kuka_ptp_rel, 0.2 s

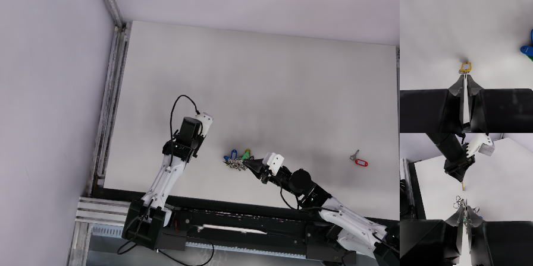R joints 54 73 34 31 -11 -1, 209 40 202, 41 90 -13, 91 -41 -1, 1. L joints -15 76 46 -32 4 9, 273 231 77, 43 -19 -88, -41 -91 0, 2. Camera 11 173 1369, 23 3 -97, 11 -99 0

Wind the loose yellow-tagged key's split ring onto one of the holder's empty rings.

R: GRIP(0.0)
L: PTP_REL {A1 -0.27, A2 2.36, A3 0.16, A4 2.22, A5 -0.13, A6 -0.24}
L: GRIP(0.0)
